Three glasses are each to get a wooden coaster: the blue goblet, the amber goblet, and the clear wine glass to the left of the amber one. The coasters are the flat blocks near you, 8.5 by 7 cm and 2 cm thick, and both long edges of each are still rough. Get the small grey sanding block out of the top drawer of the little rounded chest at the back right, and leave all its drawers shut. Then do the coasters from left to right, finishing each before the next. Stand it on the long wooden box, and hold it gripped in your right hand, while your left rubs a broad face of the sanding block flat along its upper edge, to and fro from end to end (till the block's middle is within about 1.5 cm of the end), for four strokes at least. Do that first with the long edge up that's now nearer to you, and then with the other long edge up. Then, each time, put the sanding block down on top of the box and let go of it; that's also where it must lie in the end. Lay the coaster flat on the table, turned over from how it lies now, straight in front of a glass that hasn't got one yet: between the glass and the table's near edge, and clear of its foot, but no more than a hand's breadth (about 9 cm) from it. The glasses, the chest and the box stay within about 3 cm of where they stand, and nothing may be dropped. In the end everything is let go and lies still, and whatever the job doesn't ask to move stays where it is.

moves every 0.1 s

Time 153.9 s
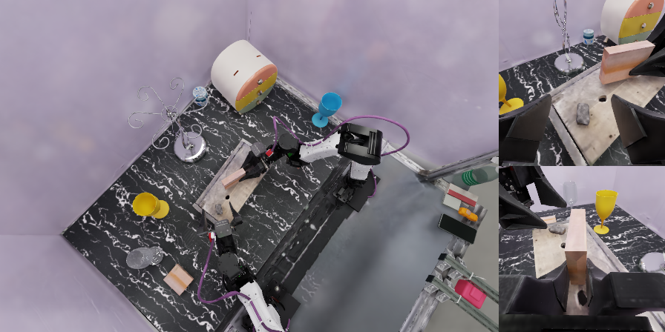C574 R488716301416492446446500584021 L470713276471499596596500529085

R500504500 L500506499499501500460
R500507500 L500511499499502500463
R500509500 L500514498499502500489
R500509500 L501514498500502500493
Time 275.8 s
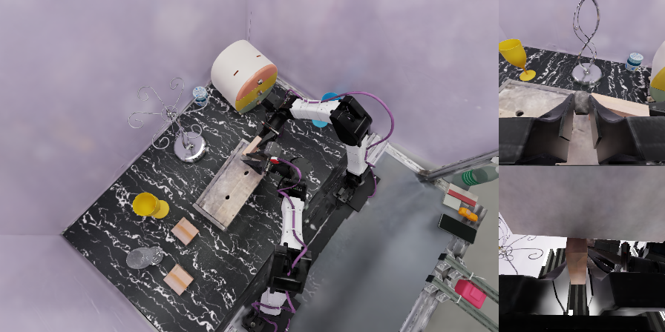C574 R505715331438508422579501438021 L494704316406500535535500594022

R502510485500497500490 L498491520507507499490
R502511486499497500490 L498491519507507499490
R502510485500497499490 L498492519507507499490
R501510485501497499490 L498491518507507499490
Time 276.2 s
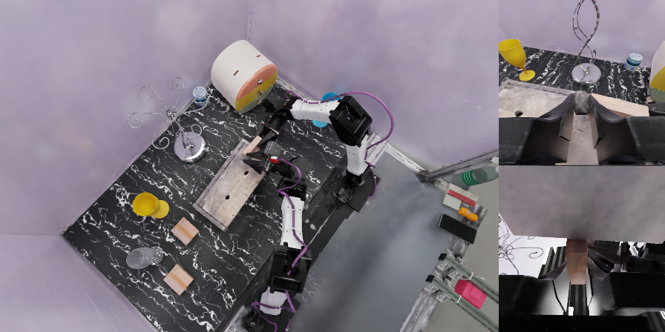C574 R505715331438506422579501438021 L494704317406499535535500594022

R501509485501497499490 L498491518507507499490
R501509485502497499490 L498491518506507499490
R501509485502497499490 L498492518506507499490
R501509485502497499490 L498492518506507499490
R501508486502497499490 L500492514506506499490
R501507487501497499490 L503492510505505499490
R501504489 L508492500503503499490
R501502492501498499490 L512493491501501499490
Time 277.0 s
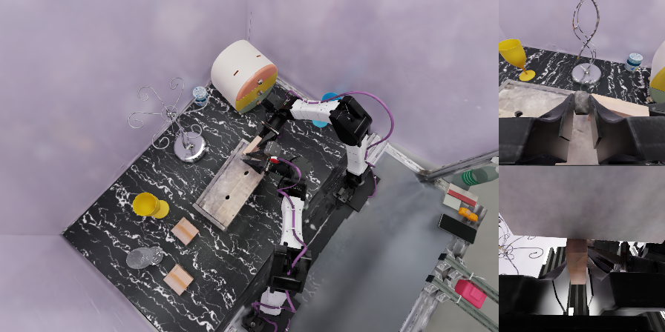C574 R505715331438507422579501438021 L494704317406500535535500594022

R500499495500499500490 L515485483501499499490
R500497497 L516477477500497499490
R499496499 L512469476500495500490
R499495502 L511462476501494499490
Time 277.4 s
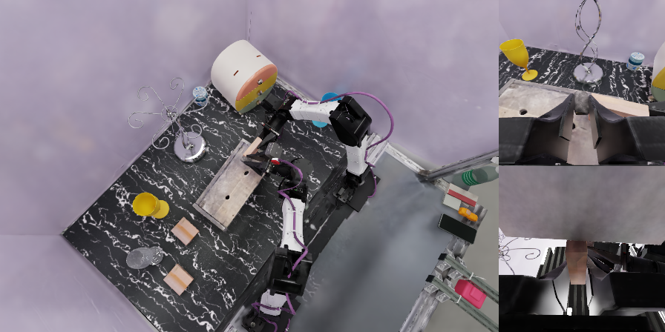C574 R505715329439506421580502439021 L495703315406500535535501594022

R499496504 L510464479502495499490
R498497504 L503468485502495499490
R498499504 L496472489502495499490
R499500504 L493476493501496499490
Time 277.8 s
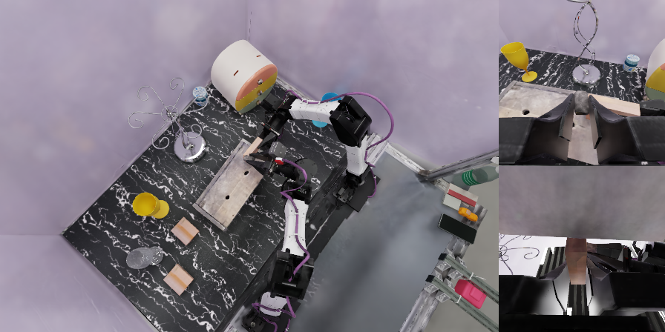C574 R505714329440506420580502440021 L497699315407499536536500593022

R498500504 L495479493501497499490
R499500502 L494481494501497499490
R499500499 L493482494501497499490
R499500499500500499490 L494482493501497500490
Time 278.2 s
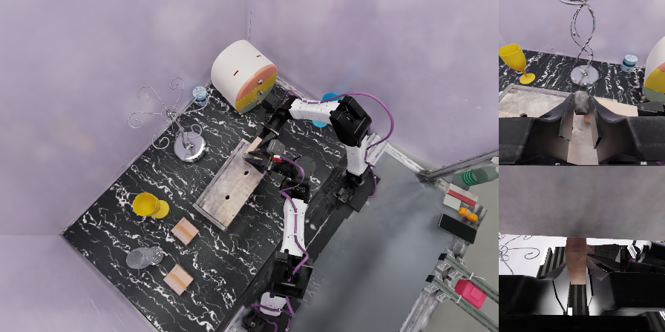C574 R505714329440506420580501440021 L496698317408500538538500592022

R501500495 L496482492501496500490
R502499492501499498490 L497483490501495500490
R503499491 L498483489501495500490
R503497492 L498484489501495500490
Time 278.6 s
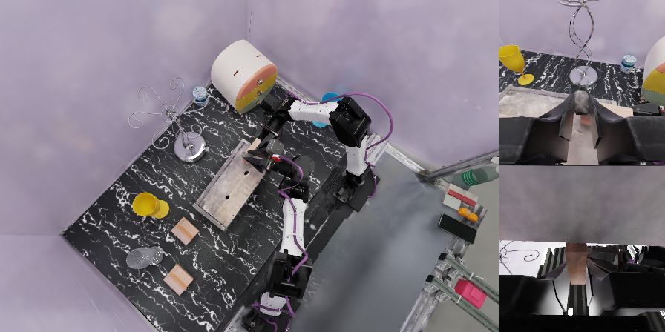C574 R505714328441506420580501441021 L495698317408500539539500592022

R503497495 L498484489501495500490
R503497496 L498484489501495499490
R503497497 L499485490502495499490
R504497497 L499488491501496499490
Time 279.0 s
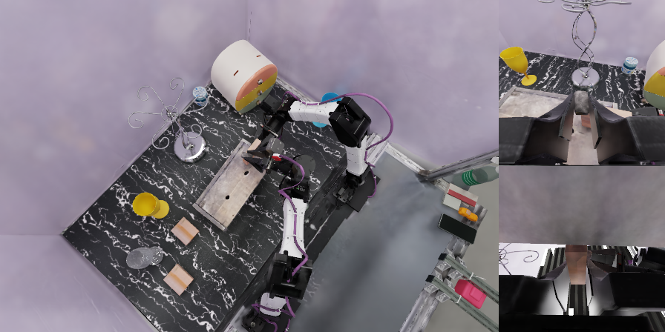C574 R505714327441506420581500441021 L495695316407500537537500593022

R503497497 L500493493
R503497497 L501499496
R501498498 L502503500
L502504502
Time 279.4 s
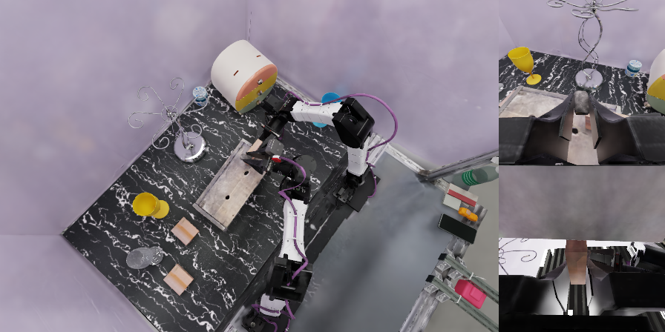C574 R506713326441508420580500440021 L494693314406500534534500594022

L501503502
R499502501 L501503502
L501502502
L501502502
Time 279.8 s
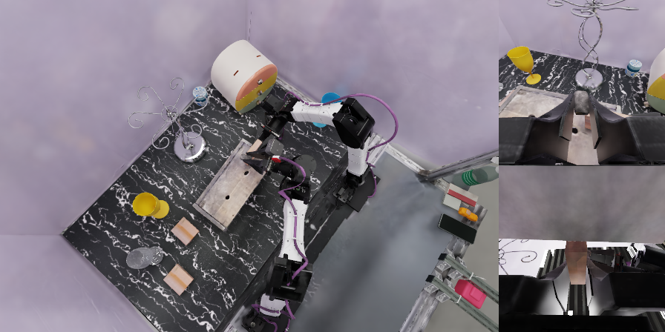C574 R505713326441508420580501440021 L494693314406500534534499594022

L500502502
L500502502
L500502502
L501502502
L501501502
L500502502
L500501502
L500501502
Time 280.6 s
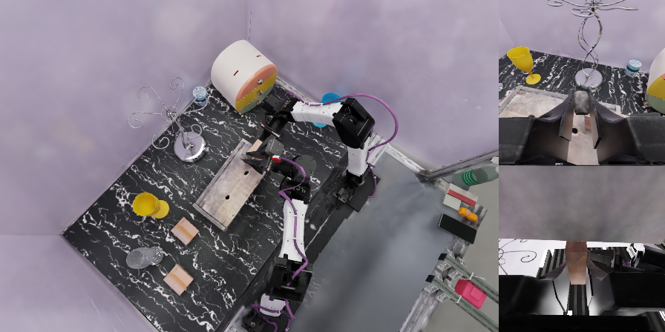C574 R505713326441508420580501440021 L494693314406500534534499594022

L501501501
hold
hold
hold
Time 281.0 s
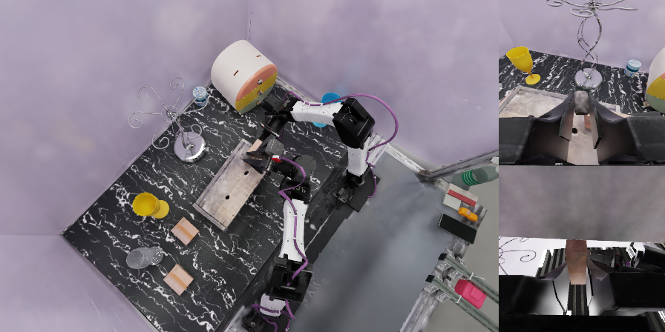C574 R505713326441508420580502440021 L494693314406500534534499594022

hold
hold
hold
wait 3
R500501500 L499504503501501500490
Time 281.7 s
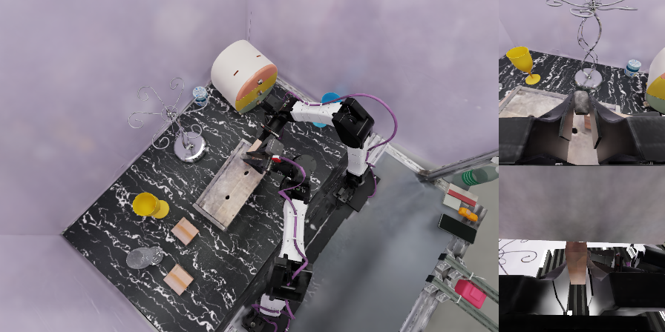C574 R505713326441508420580501440021 L494693314406500534534499594022

R500502500 L498506505503502500490
R500505500 L498512508504503500490
R500508500 L498518509503503500490
R501509500 L498524508500503500490
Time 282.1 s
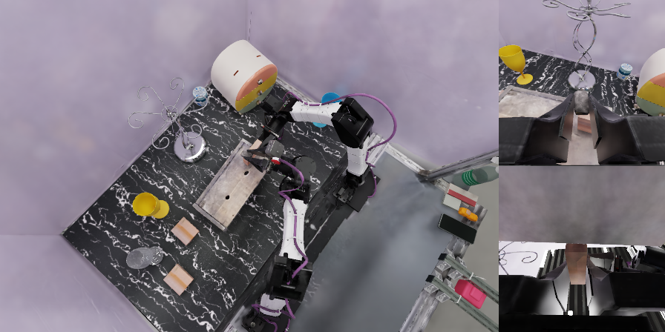C574 R505714327441508420580501440021 L495692316407499536536492593022

R501508499 L497525505
R501507499 L496523503
R502506499 L496521501
R502507499 L496522501
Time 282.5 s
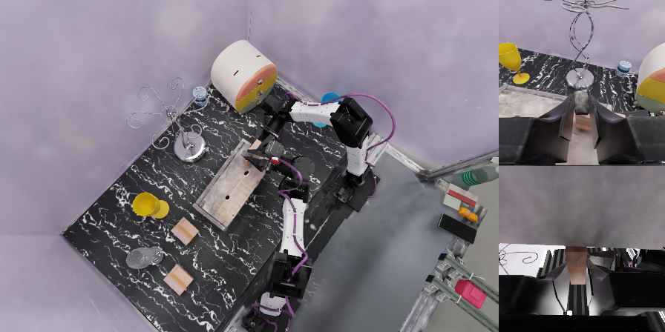C574 R505715327441508420580501440021 L495696317408499538538493592022

R502507498 L496523500
R502507498 L495522500
R503506498 L496518499
R503506498 L495515499
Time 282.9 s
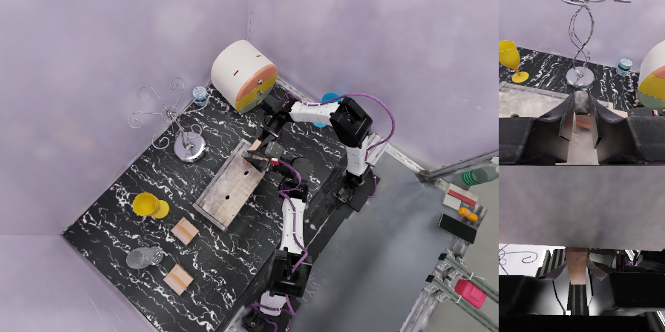C574 R505715327441508420580503441021 L495699317408499538538493592022

R503506498 L496514499
R503506498 L496513499
R503506498 L496514499
R502505498498500497490 L496514499
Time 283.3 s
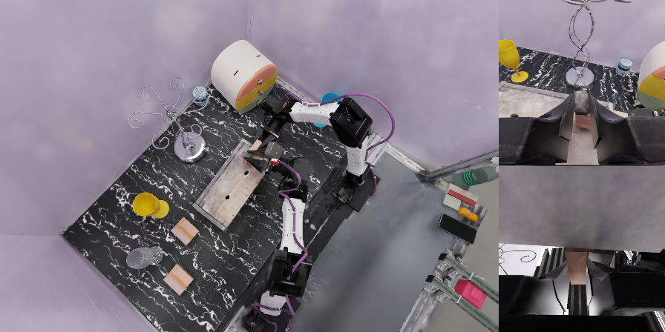C574 R505715327441507420580504441021 L495699317408499538538493592022

R502505499499500497490 L496513499
R501505499499500497490 L497508500
R500504499500500497490 L499503500
R499504500
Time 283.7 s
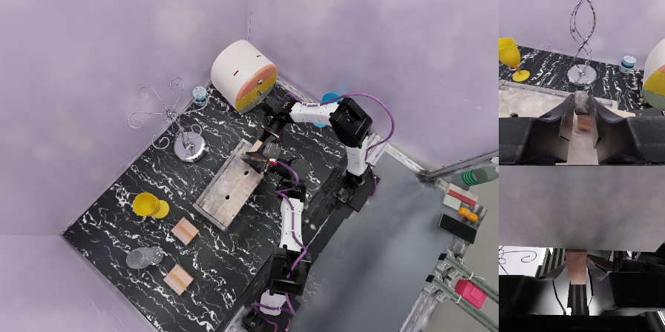C574 R506715326441506419581502441021 L494702317408499538538495592022

R499504500
R498503500
R498503500
R498503500
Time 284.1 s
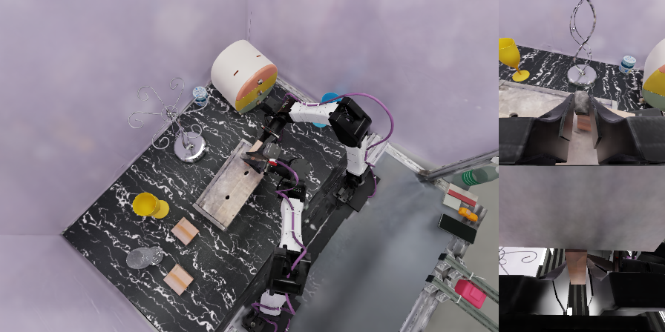C574 R506715326441506419581501441021 L494702317408499538538495592022

R498503500
R498503500
R499502500
R499502500
R499502500
R499502500
R499502500
R499502500
R499502500
R499502500
R499502500
R499502500 L501502500498501501490
R499502500 L501505500495501502490
R499502500 L501508500494501502490
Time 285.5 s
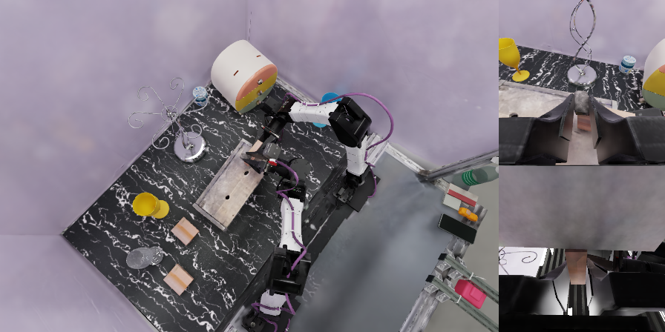C574 R506715326441506419581501441021 L494702317408499538538495592022

R499502500 L501511500493501502490
R499502500 L509510511496508501490
R499502500 L518508522498515501490
R499502500 L523507529498521501490
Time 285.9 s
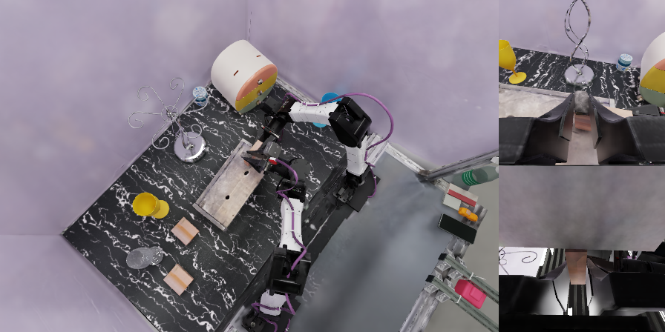C574 R506715326441506419581501441021 L495703320410499544544496590022

R499502500 L524507532498523501490
R499502500 L525508531497524501490
R499502500 L526508530497523502490
R499502500 L527508528497523502490
